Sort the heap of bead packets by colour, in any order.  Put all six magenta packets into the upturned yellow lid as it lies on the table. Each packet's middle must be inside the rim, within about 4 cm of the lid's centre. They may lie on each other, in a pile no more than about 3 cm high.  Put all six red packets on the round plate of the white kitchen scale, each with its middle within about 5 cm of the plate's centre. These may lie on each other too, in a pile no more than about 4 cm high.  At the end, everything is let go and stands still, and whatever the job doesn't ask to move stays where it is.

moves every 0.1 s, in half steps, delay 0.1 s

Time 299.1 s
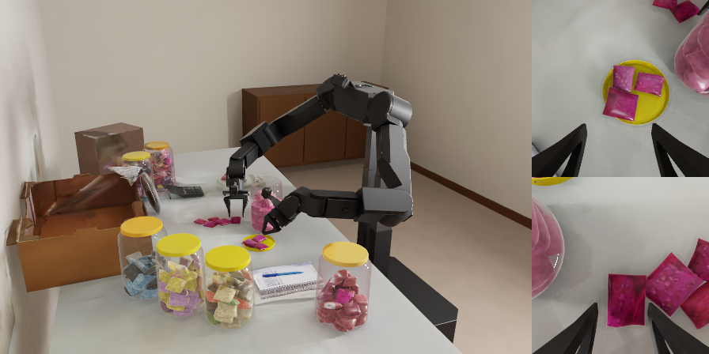C520 R472697678501589454400501501048e496632771 L503680618446578531551501586063e606647598

R498512495
R499512497
R498510499
R501508498
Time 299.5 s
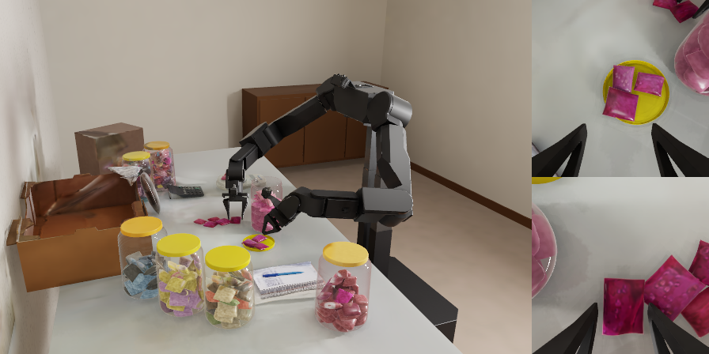C520 R471699678500589454400501501048e496632769 L503680618446578531551501586063e606647598

R501506498
R501506498
R500506500
R502506501
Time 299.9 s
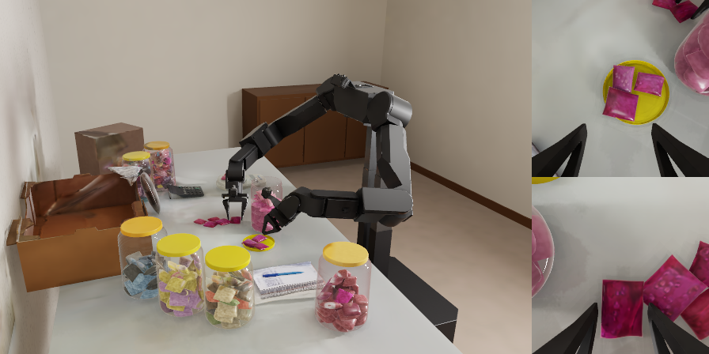C520 R471699677500588453400501501048e496632769 L503680618446578531551501586063e606647598

R502504501
R502508501
R502510501
R502510501502500501492
R503508503502500501492
R504504501501500498485
